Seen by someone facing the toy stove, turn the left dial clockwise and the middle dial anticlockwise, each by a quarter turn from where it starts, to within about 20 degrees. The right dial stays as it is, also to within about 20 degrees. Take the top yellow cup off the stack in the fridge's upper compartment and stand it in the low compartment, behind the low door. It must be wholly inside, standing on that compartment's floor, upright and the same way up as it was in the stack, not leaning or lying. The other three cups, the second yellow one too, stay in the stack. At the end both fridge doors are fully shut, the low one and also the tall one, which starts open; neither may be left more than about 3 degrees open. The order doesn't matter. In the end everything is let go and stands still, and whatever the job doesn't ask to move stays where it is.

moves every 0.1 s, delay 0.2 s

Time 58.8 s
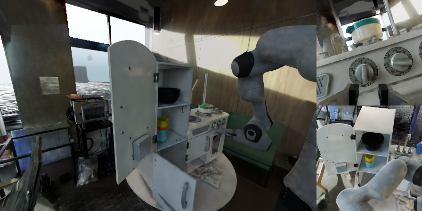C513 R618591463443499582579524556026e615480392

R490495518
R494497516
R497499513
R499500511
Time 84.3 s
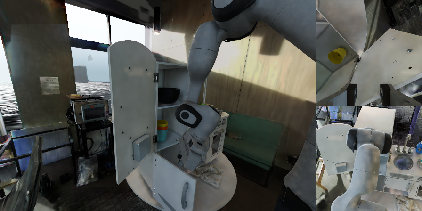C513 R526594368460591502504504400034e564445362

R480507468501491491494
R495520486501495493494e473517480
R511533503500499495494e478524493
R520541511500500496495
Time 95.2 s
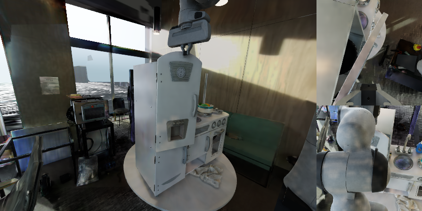C513 R534473400498600498576500435000e611407308

R497501521502501498500
R498501518502502498500
R499501516502502498500
R500501515502502498500
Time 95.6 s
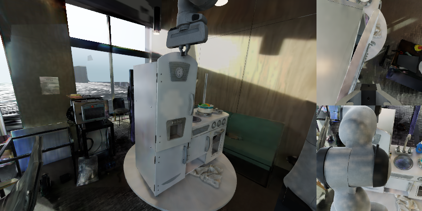C513 R532473402498600498576500435000e609407311

R500501514502501498500
R499502513502502498500
R498502510
R497502506
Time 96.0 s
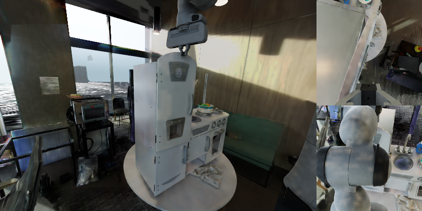C513 R533473405499600499576500435000e608407312

R498501502
R498501501
R498501501
R498501501
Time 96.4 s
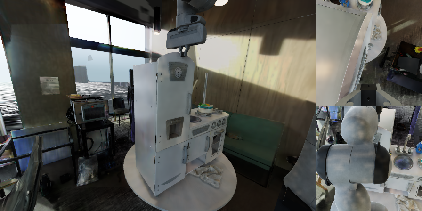C513 R533474406500600499576499435000e607407313

hold
hold
hold
hold
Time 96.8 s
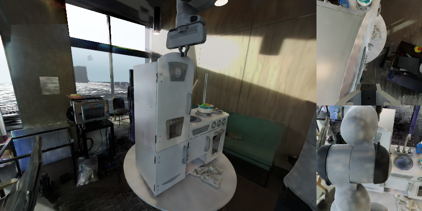C513 R533474406500600499575499434000e608407313

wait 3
R503495494
R507488487
R515478476
R523467464
R530459452
R535456444
R533463446499499500540
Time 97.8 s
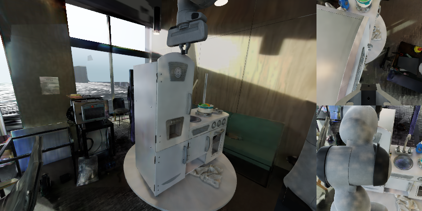C513 R535468403500600500575500434000e610407309

R530473451499499500540
R521487462499499500540
R515497471498499500540
R510503477497499499529
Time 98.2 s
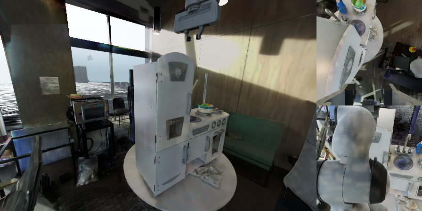C513 R542457394500600502575502434048e616408301

R508504480497499499512
R507503481497499499500
R507502481
R506500483
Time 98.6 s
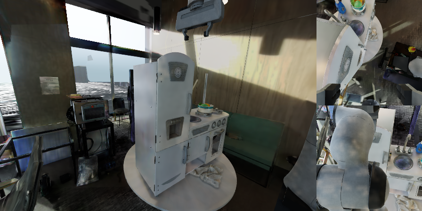C513 R543457393500600502575501434078e618408298

R505499486
R503498490
R501499495
R499500498
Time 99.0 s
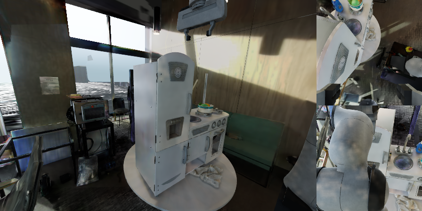C513 R545457389502600501575499434078e620409296

R497501501
R497501502
R497501503
R498501503
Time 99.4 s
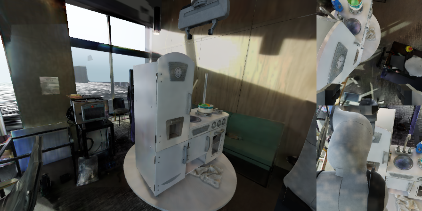C513 R545457388501600500575500434078e621409295

R498501504
R498501504
R498501504
R499500504
R499499503
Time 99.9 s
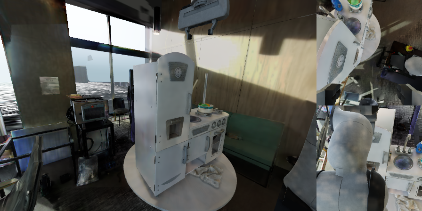C513 R545458388501600500575499434078e621409295

R499498503
R499498503
R499498503
R500498502
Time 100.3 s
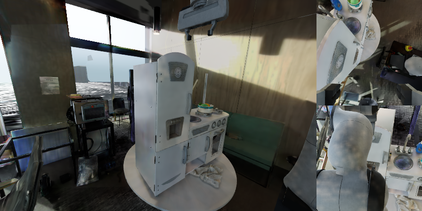C513 R545458388501600500575499434078e620409296

hold
hold
hold
hold
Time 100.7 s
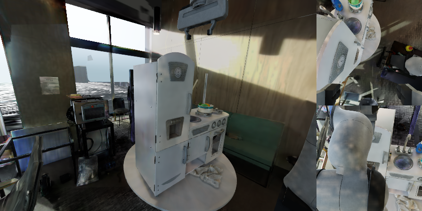C513 R544457389500600500575500434078e620409296

hold
hold
hold
hold
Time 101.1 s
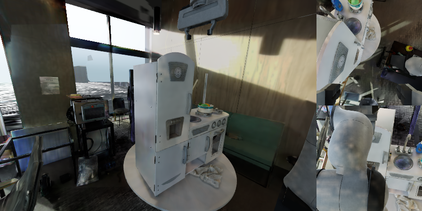C513 R545457389500600500575500434078e620409296

hold
hold
hold
hold
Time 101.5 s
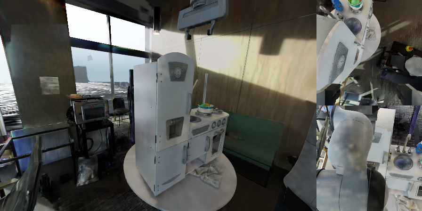C513 R545457389500600500575500434078e620409296

hold
hold
hold
hold
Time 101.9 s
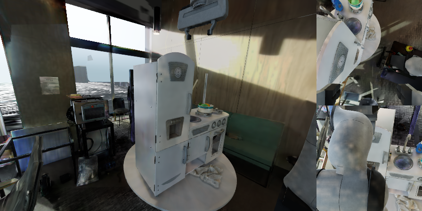C513 R545457389500600500575500434078e620409296

done
